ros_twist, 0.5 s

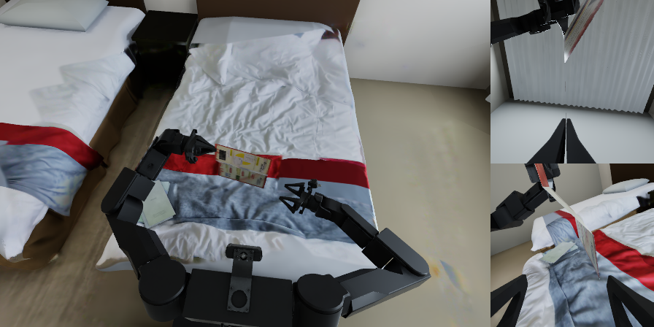R 406 -137 247, 31 95 0, 90 -29 -31, 76. L 467 145 405, -12 -99 -3, 99 -12 -5, 1. Camera -101 -2 1152, 57 3 -82, 9 -100 3

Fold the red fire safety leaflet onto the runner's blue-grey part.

right_twist: {linear: {x: -0.001, y: 0.000, z: 0.000}, angular: {x: 0.00, y: 0.00, z: 0.00}}
right_gripper: {position: 0.077}
left_twist: {linear: {x: -0.016, y: -0.021, z: 0.043}, angular: {x: -0.04, y: -0.13, z: -0.22}}
left_gripper: {position: 0.000}
